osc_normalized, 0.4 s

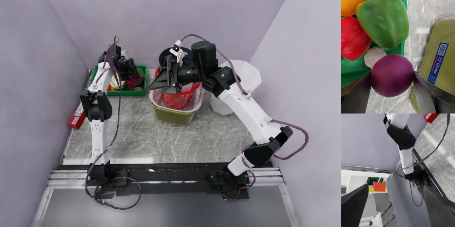R 253 42 422, 14 95 -29, 46 -32 -83, 89. L 578 213 136, 52 -35 -78, 5 -90 43, 64. Camera -124 6 864, 51 -2 -86, -1 -100 2

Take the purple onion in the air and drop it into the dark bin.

[0.000, 0.000, 0.000, 0.000, 0.000, 0.000, -0.99, -0.137, -0.150, 0.370, 0.013, -0.229, -0.136, 0.47]
